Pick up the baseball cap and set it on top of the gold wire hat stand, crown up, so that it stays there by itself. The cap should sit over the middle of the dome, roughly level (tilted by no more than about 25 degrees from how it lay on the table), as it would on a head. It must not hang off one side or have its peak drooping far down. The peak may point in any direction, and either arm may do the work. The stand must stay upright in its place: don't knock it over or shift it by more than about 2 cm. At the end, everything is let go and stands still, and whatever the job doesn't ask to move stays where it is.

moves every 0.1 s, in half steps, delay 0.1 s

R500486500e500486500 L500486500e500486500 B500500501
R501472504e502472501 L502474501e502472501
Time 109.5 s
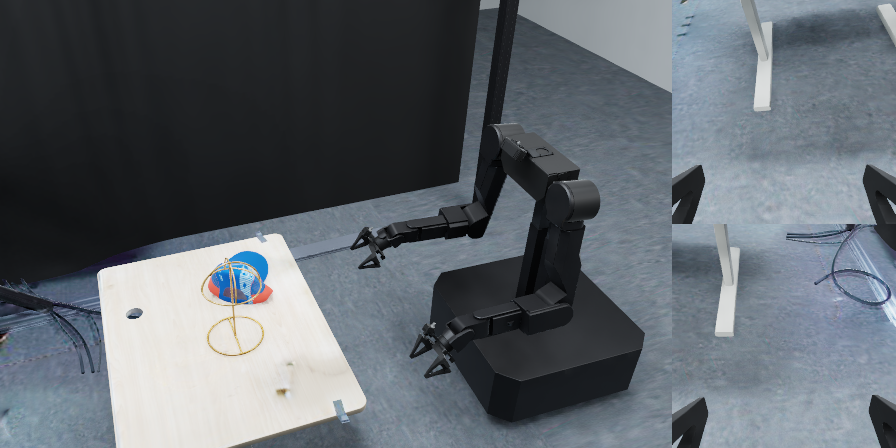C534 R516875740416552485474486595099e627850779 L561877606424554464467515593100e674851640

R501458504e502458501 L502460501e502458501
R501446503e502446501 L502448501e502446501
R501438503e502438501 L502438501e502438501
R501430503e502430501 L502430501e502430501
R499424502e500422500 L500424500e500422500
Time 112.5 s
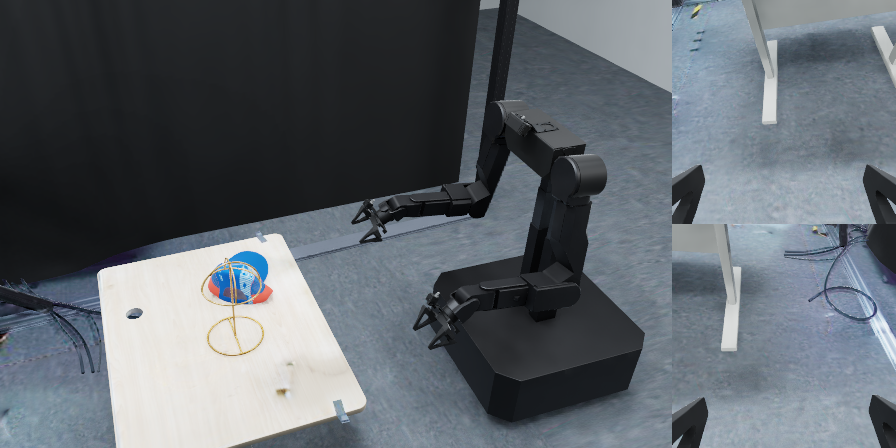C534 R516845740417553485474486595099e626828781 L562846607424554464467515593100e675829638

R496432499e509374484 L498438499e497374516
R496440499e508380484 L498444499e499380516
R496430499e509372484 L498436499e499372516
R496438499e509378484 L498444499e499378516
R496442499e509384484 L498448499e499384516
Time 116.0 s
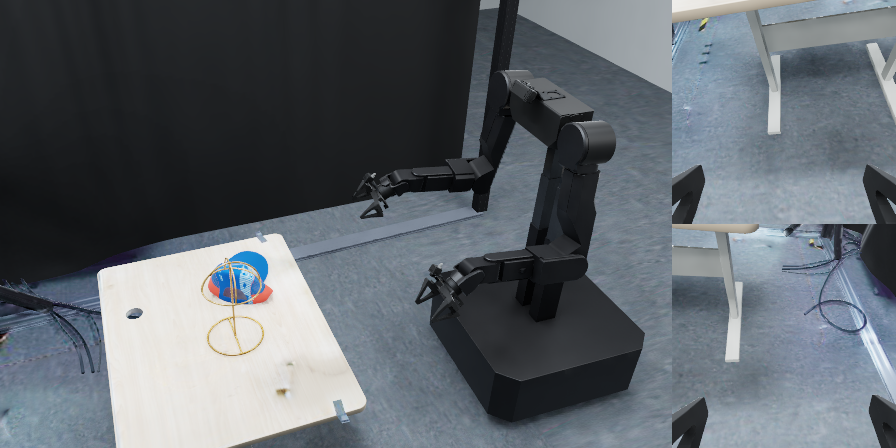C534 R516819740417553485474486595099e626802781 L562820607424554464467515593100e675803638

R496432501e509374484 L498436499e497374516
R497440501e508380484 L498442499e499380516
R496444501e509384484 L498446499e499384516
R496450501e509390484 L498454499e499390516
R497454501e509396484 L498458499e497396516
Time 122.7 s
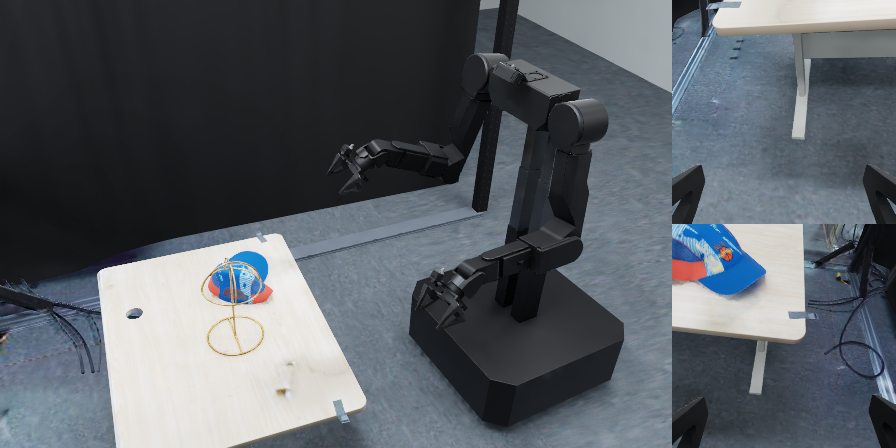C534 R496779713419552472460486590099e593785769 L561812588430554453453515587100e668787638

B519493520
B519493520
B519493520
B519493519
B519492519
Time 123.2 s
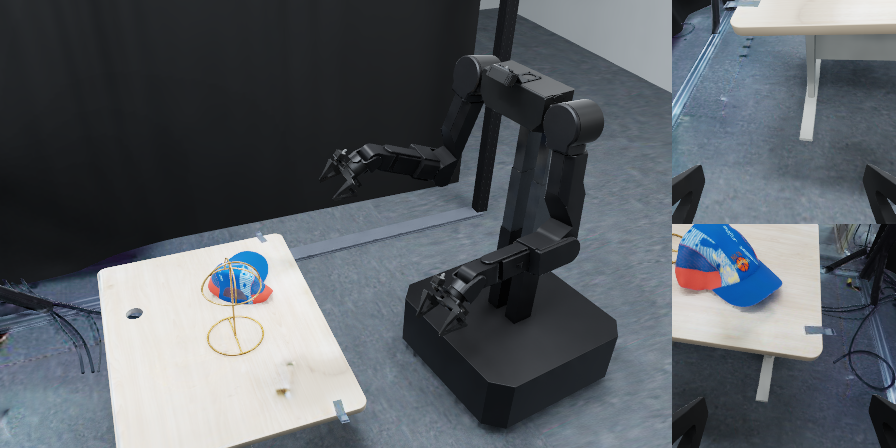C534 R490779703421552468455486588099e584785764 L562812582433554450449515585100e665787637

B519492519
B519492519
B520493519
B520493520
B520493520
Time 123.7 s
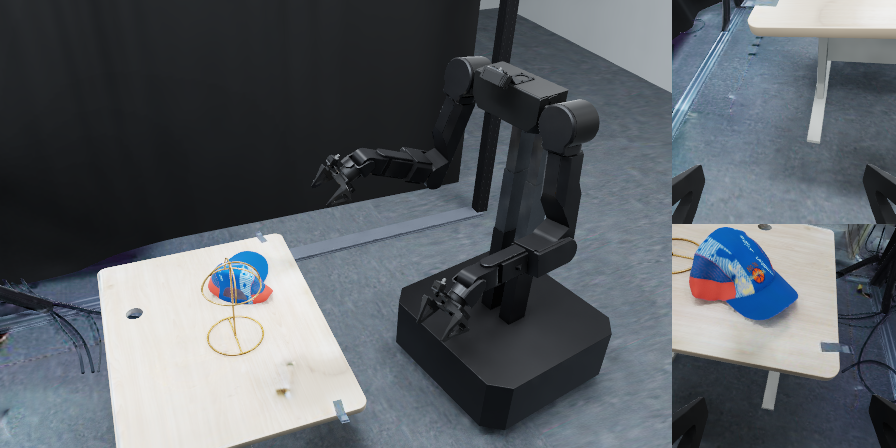C534 R485779694423552465451486586099e576785759 L562812577435554447445515582100e663787637

B519493520
B519492519
B519492519
B519492519
B519493519
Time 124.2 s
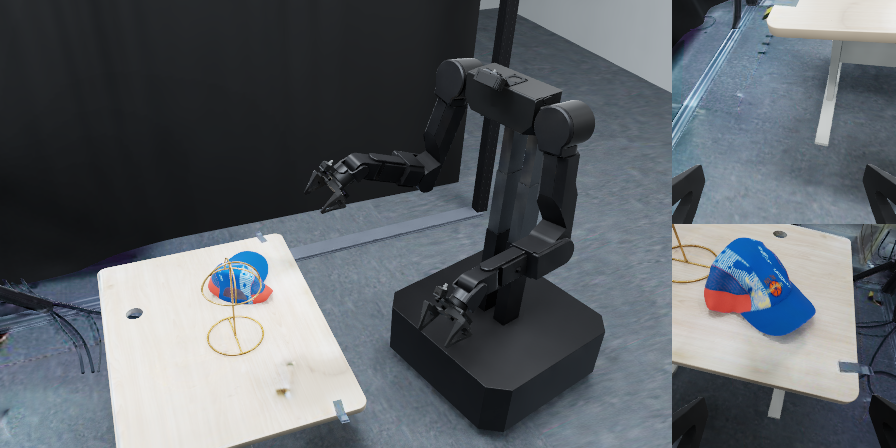C534 R480779684425552461446486583099e567785753 L563812570438554443440515579100e661787635

B519493519
B519493519
B519493520
B519492520
B519492519
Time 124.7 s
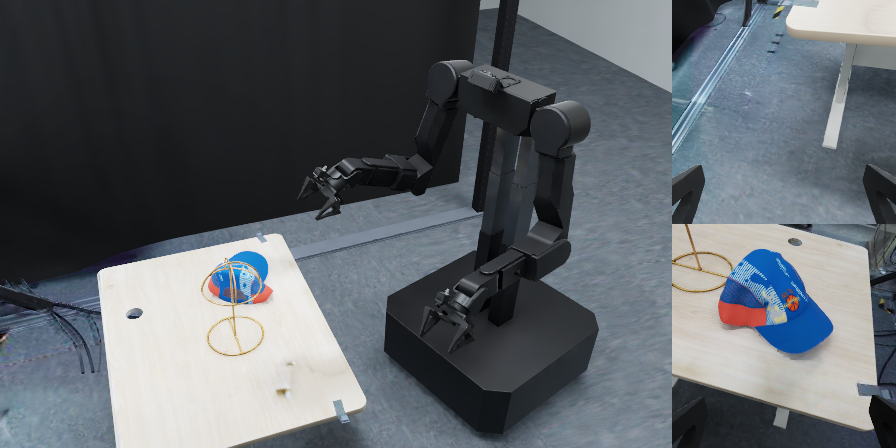C534 R476779674427552457443486581099e560785748 L564812564441554440437515576100e659787634

B519492520
B519493519
B519493519
B519493519
B519493519
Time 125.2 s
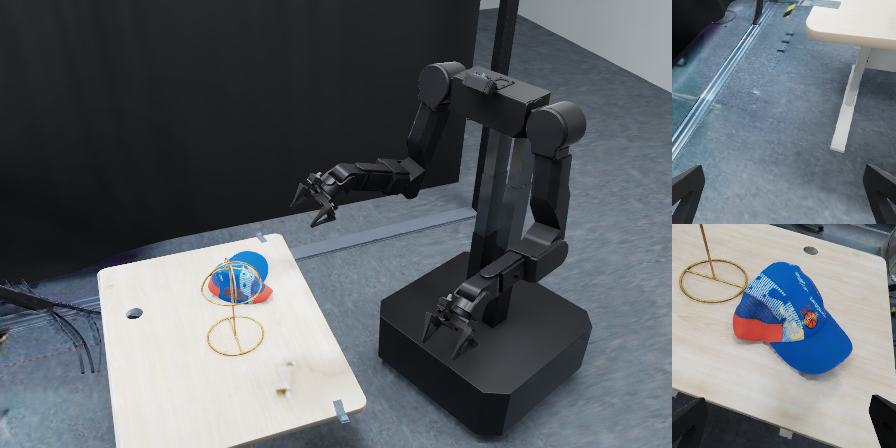C534 R472779664429552453439486578099e552785742 L566812559444554437433515573100e656787633

B519493520
B519493520
B519493520
B519494519
B520494519
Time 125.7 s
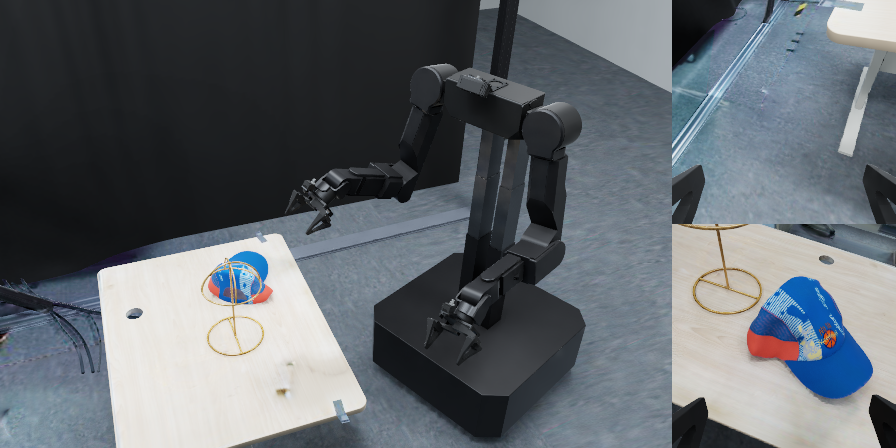C534 R469779655431552450435486575099e545785736 L567812554447554435430515570100e655787633

B520494519
B520494519
B520494520
B520494520
B519494520
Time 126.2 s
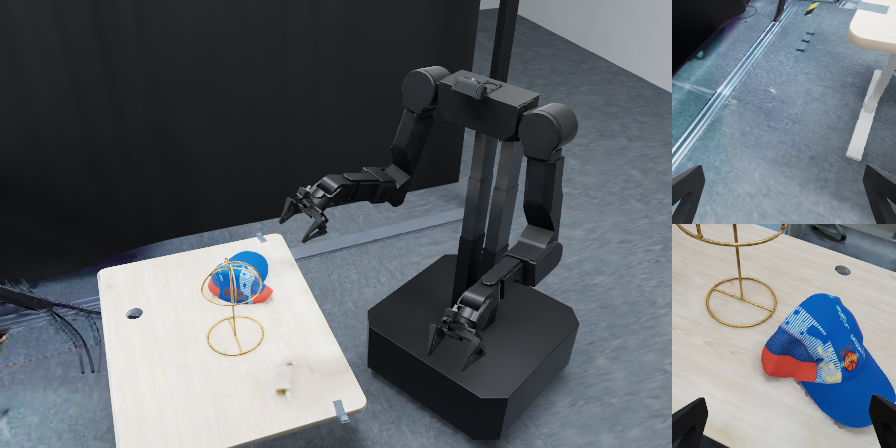C534 R466779644434552447431486571099e538785729 L569812548450554432426515566100e652787631

B519494519
B519494519
B519494519
B520494519
B520494519
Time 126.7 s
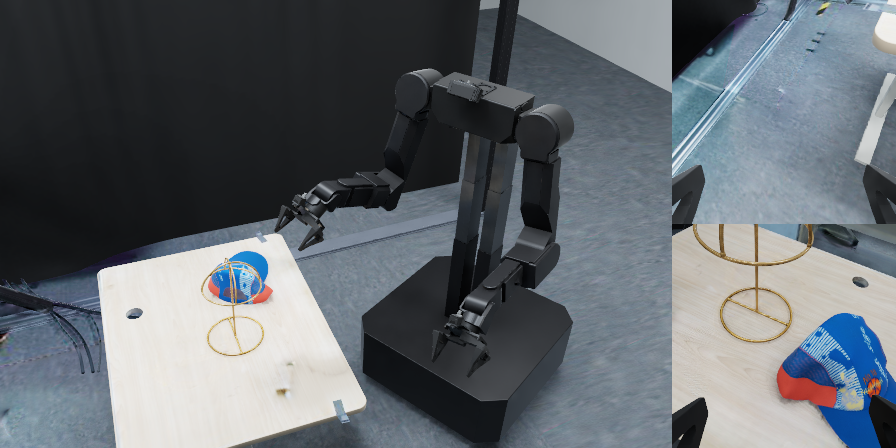C534 R463779633436552444428486568099e532785722 L571812543454554430423515562100e651787630

B515495514
B510497509
B506498504
hold
hold
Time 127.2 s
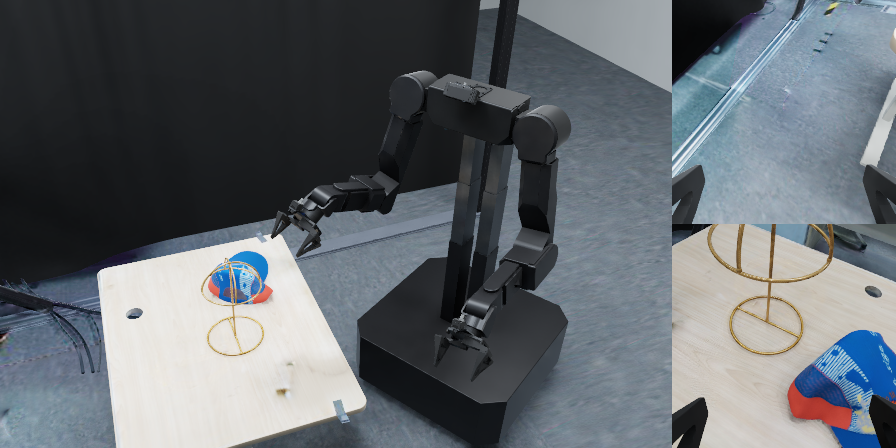C534 R462779628438552442426486566099e527785718 L572812540455554429422515561100e649787629

hold
hold
R476500514502488496460
R450504530504478492460
R434500546507490499473
R433506541505486496494
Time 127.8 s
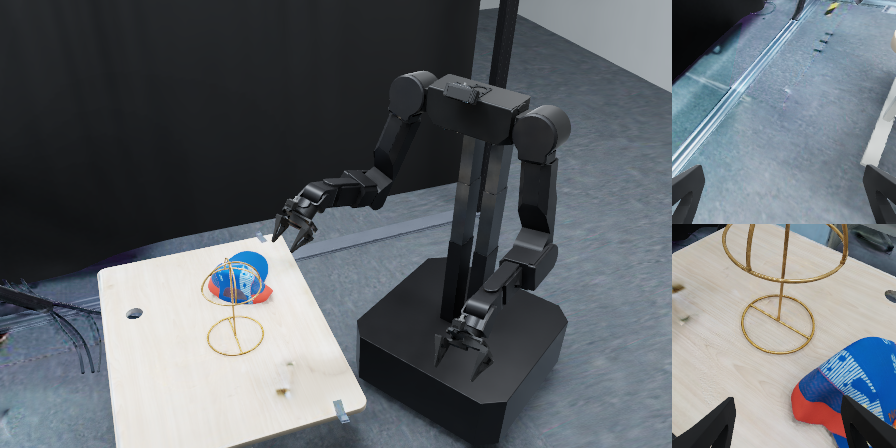C534 R458779630446555436419488558060e521781723 L572812540455554429422515560100e649787629

R450516524503470487500
R423524544511472491500
R412520550509476492500
R423528539508474488500
R434532533508478488500
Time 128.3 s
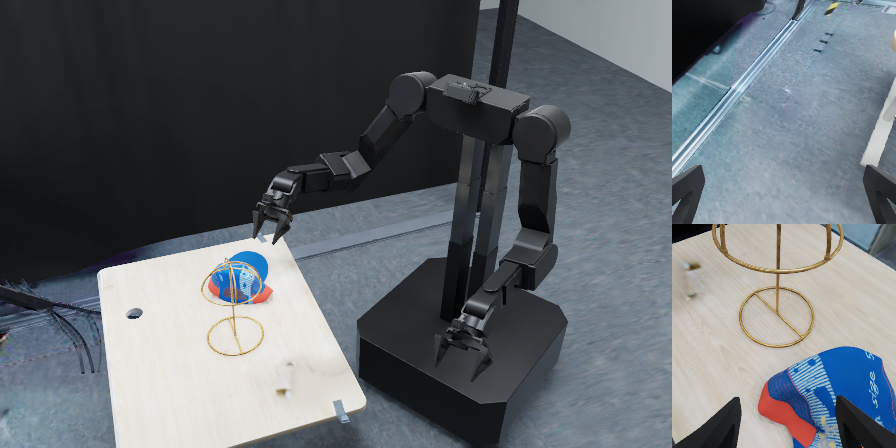C534 R445780636471558424405493532058e504769734 L572812540455554429422515560100e649787629

R444530527508486491500
R462528520507490492500
R470526514507492492500
R472520513505492493500
R472514513503494495500
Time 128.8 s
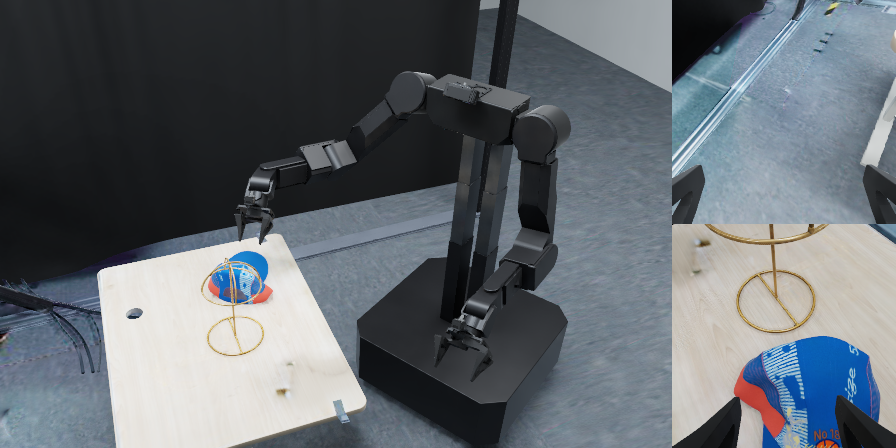C534 R435785641485562423402498517058e493759734 L572812540455554429422515560100e649787629

R476514512503496495500
R482514509
R485514507503496497500
R485512510503494497500
R479512512506498498500
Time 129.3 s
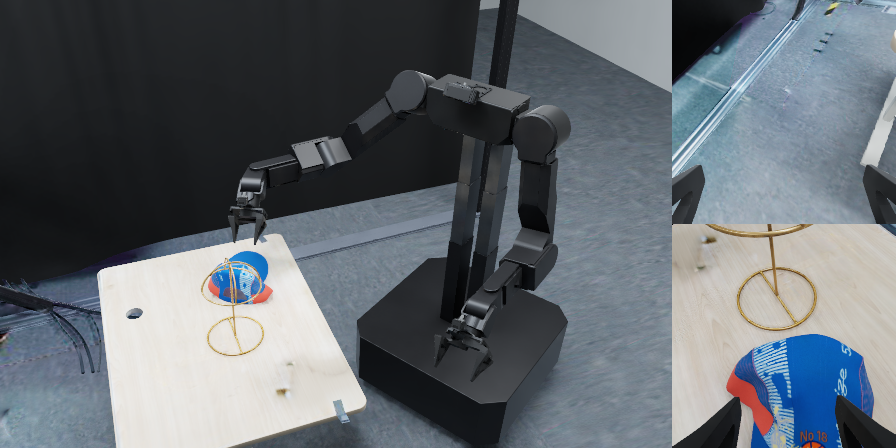C534 R431786641492562422401500511058e489755732 L572812540455554429422515560100e649787629

R484512513
R495510507
R500508503
R498508504
R500508503
R498508504
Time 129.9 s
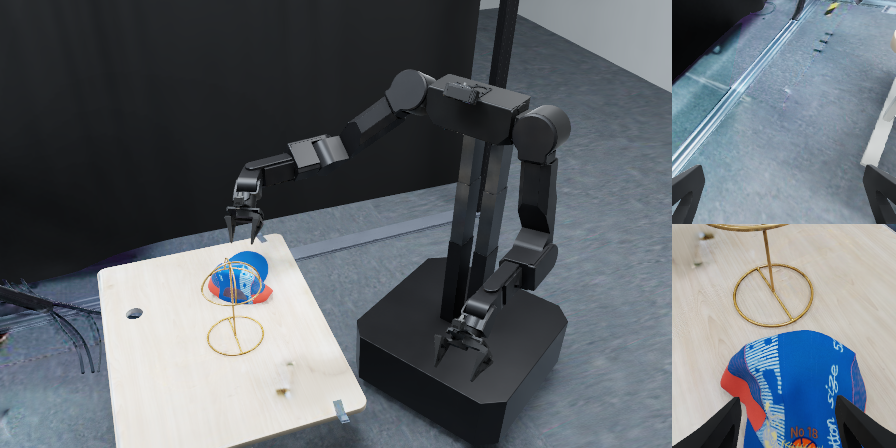C534 R430787643492564423401501511058e487753731 L572812540455554429422515560100e649787629

hold
hold
hold
hold
R490520488
R481538477
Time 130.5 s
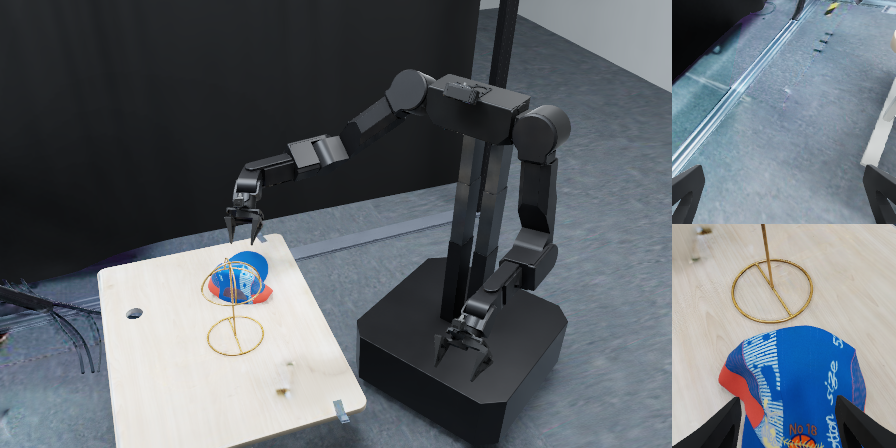C534 R429788643491564424401500511058e487753731 L572812540455554429422515560100e649787629

R481542474499504496500
R491542476
R498536481
R499526483
R502518483
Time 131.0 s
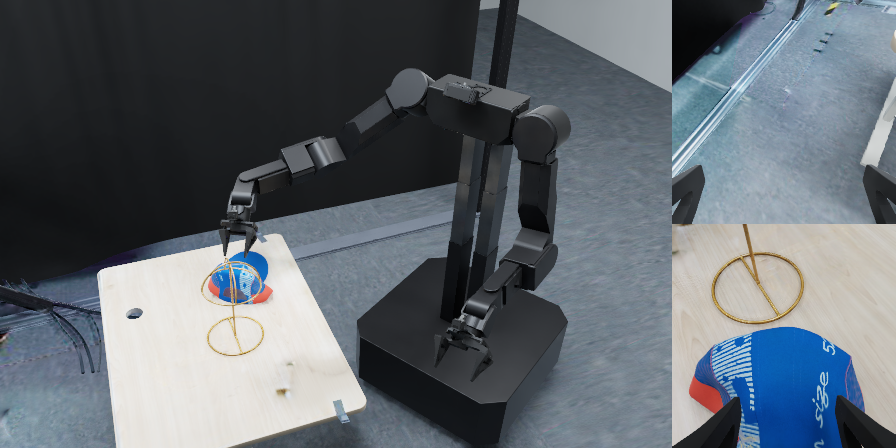C534 R424796638490564424401499512058e484751724 L572812540455554429422515560100e649787629

R505518483
R504516486
R503514485
R502512486
R503512485
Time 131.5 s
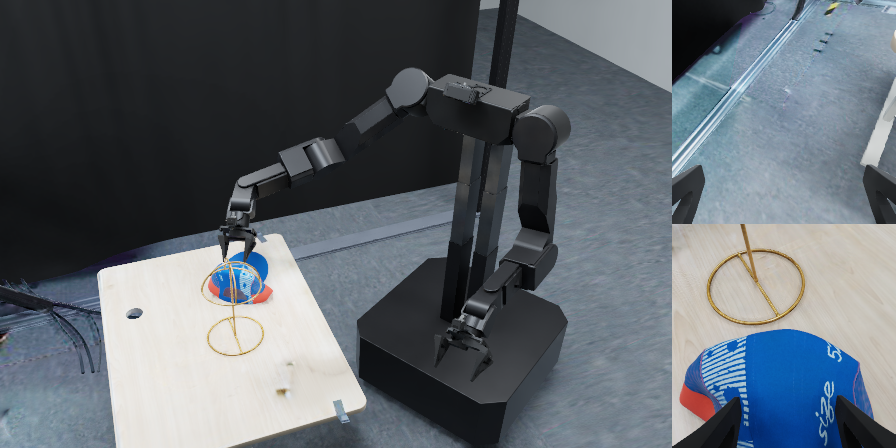C534 R424800636490564424401500512058e483750720 L572812540455554429422515560100e649787629

R505510491
R505506493
R505502493
R503502495
R505500493
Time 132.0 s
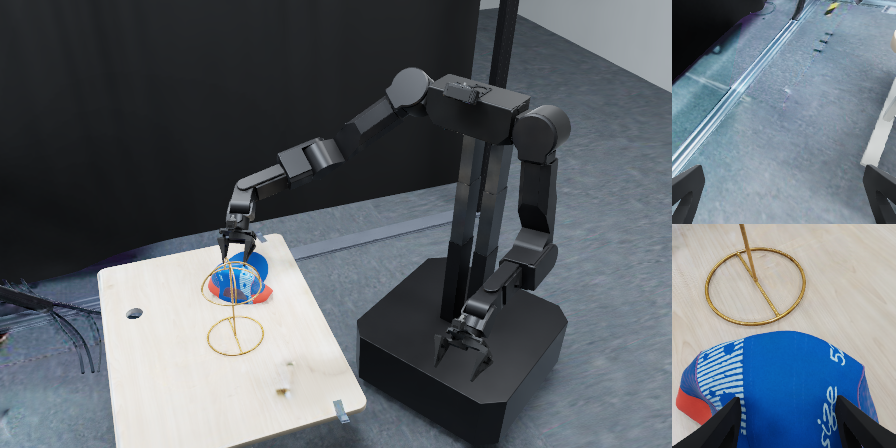C534 R424801635491564424401500512058e482749718 L572812540455554429422515560100e649787629

R505500493
R505500493
R502498496
hold
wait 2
R500498500497500500460
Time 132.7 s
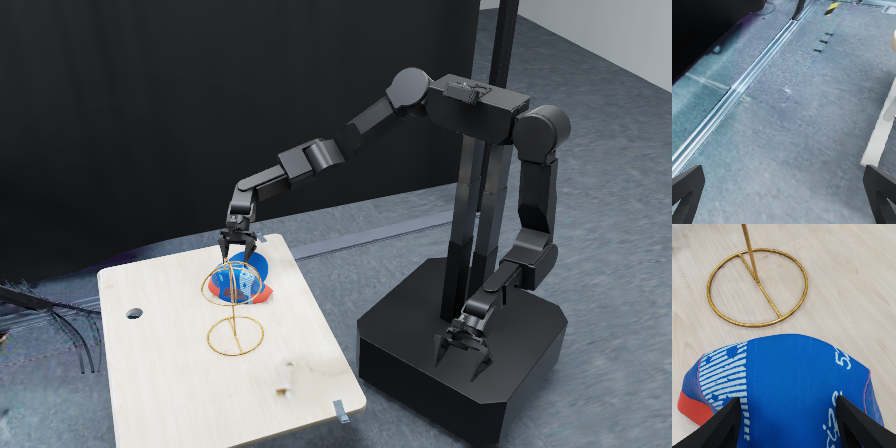C534 R424802634491564424401500512058e482750718 L572812540455554429422515560100e649787629

R500498500497500500460
R500500503502500499460
R500500503500500500477
R500498500500500500483
R501500502500500500483
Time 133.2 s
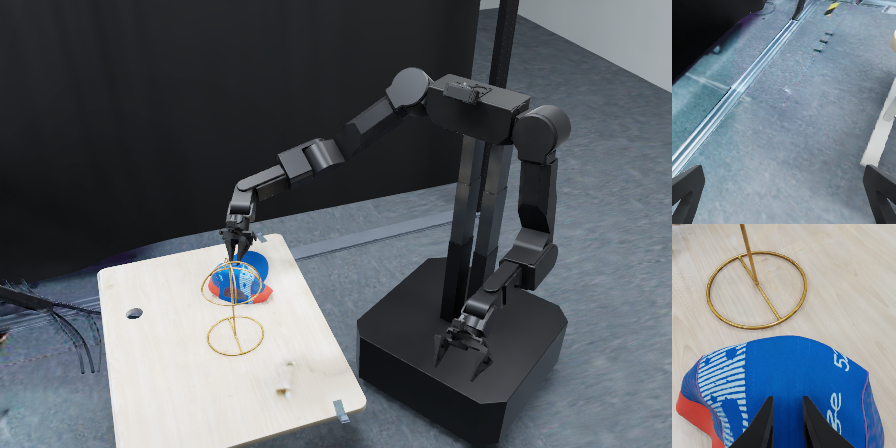C534 R424801634491563423401501512017e482750718 L572812540455554429422515560100e649787629

R501498502500500500483
R501462502
R500422500
R500388497494500505490
R496368498492502506490
R493360498493502508490
R496364498495502507490
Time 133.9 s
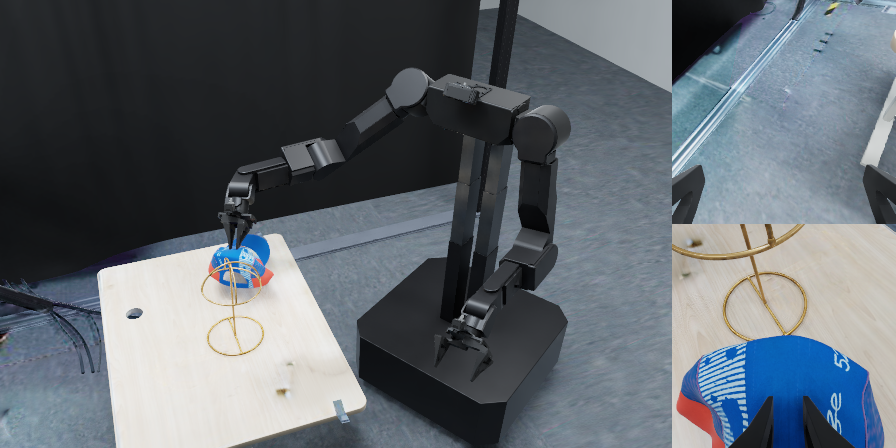C534 R425784634492566425401503514017e484751721 L572812540455554429422515560100e649787629

R497364497494504505490
R493356495493504508490
R494350489492504509490
R494350489492504509490
R501360473492502509490
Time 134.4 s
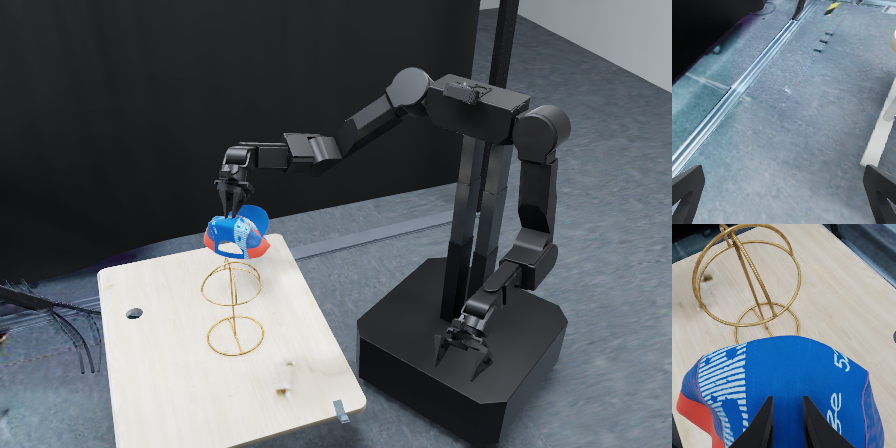C534 R424757634488566426402503519017e481747721 L572812540455554429422515560100e649787629

R502366458492504506490
R509388426494502505490e471450451
R518412398494500505490e474450436
R522452403
R515476413498500501490
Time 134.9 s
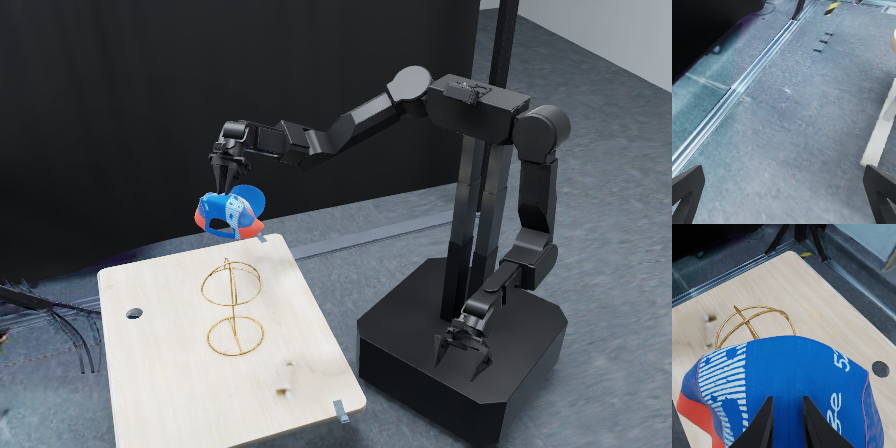C534 R425732620482564425403500523017e476738711 L572812540455554429422515560100e649787629

R507492425
R505494455
R504492453497502500490e494476474
R500498443e495474465
R503500431
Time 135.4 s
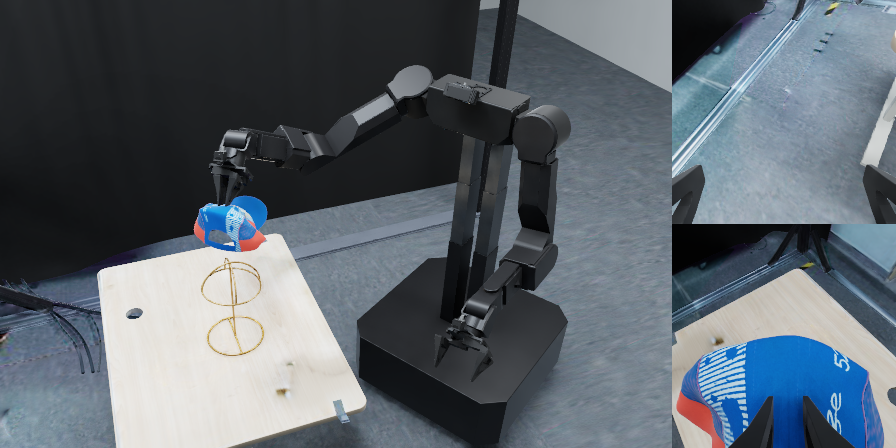C534 R427731604481563425403500524017e475734698 L572812540455554429422515560100e649787629

R506494449
R507508451
R500516452
R501516450
R508510453
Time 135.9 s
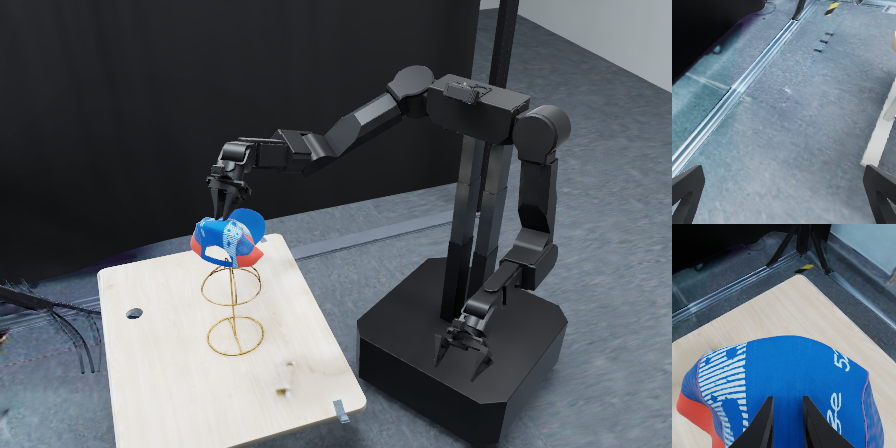C534 R427734589481563425403500525017e475730689 L572812540455554429422515560100e649787629

R503502475
R498508488
R497512490
R500516490
R504514489
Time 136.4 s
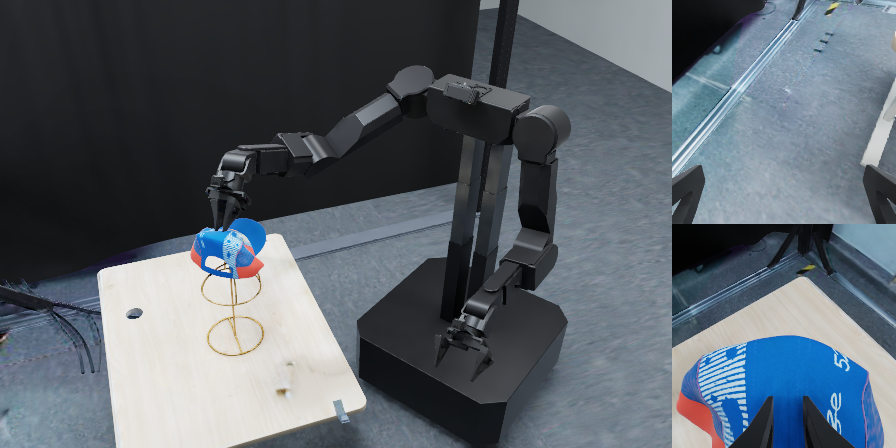C534 R427737585481563425403501525017e476729685 L572812540455554429422515560100e649787629

R504512489
R502512490
R502514493
R504514492
R502510493
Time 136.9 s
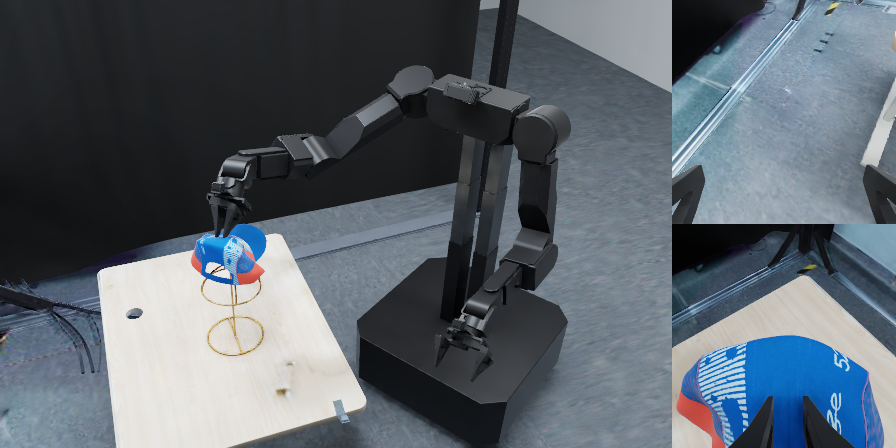C534 R427740583481563425403500525017e477729683 L572812540455554429422515560100e649787629

R502506496
hold
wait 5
R503498497
hold
hold
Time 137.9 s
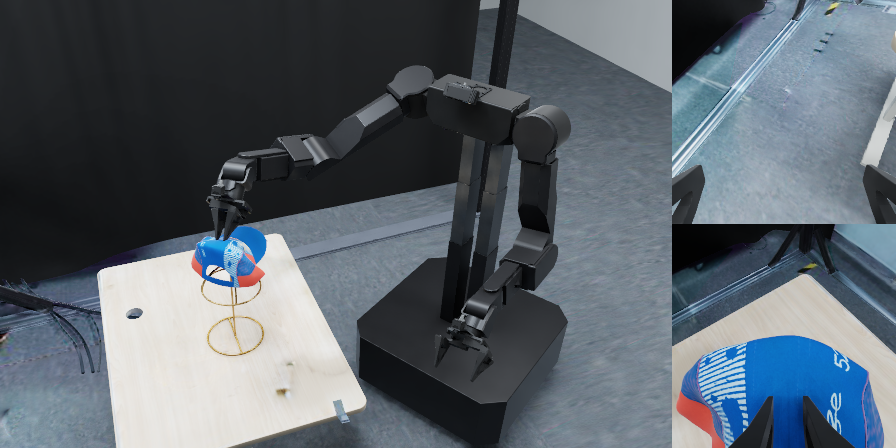C534 R428741583481563425403500525017e477729683 L572812540455554429422515560100e649787629

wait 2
R500512500
R500526500
R498536501
R500542503
R500536503
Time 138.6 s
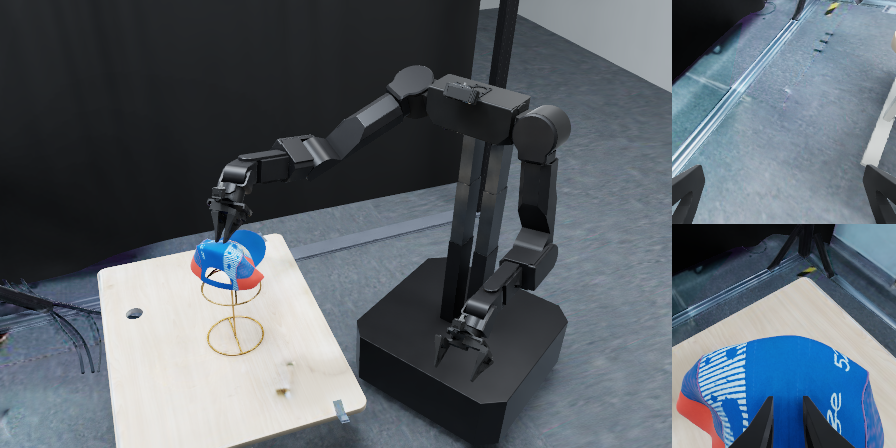C534 R427744582480562424403500525017e477730683 L572812540455554429422515560100e649787629

R501526502
R501524502
R501526504
R503528503
R503524503
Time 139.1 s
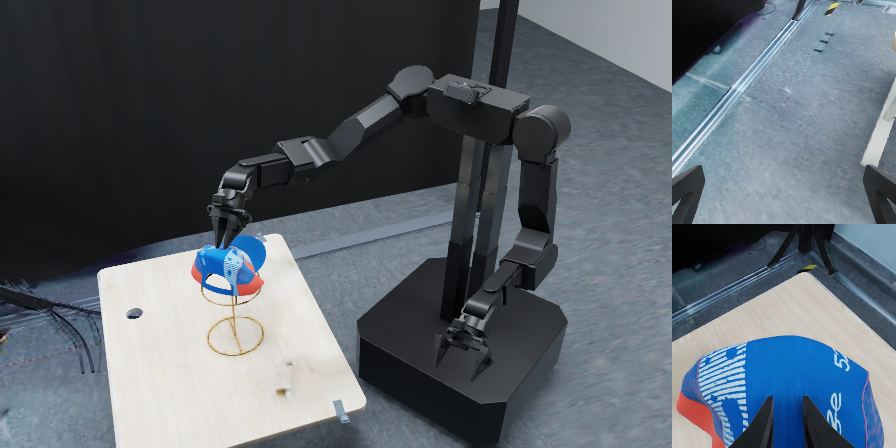C534 R427748582480562424403500525017e478731683 L572812540455554429422515560100e649787629

R503516503
R501510502
R501508502
R501508502
R501508502
R501508502
R501506502
hold
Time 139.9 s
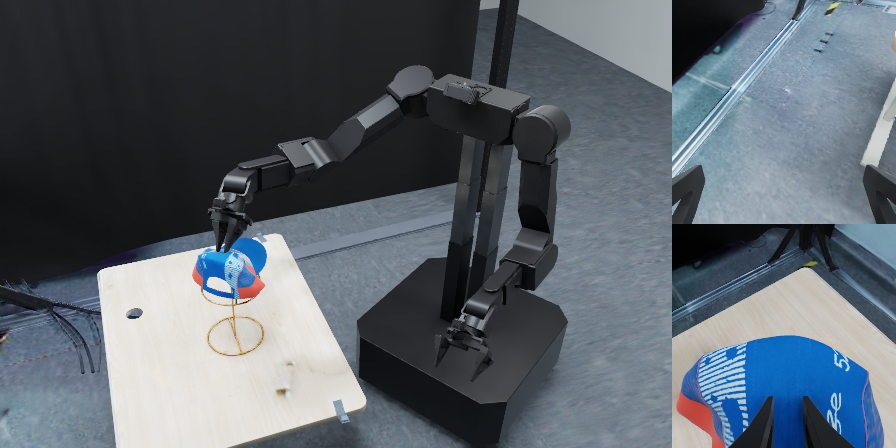C534 R427750582481563425403500525017e478732683 L572812540455554429422515560100e649787629

hold
hold
R500498500500502500517
R500498500500502500517
R500498500500500500515
R500496500
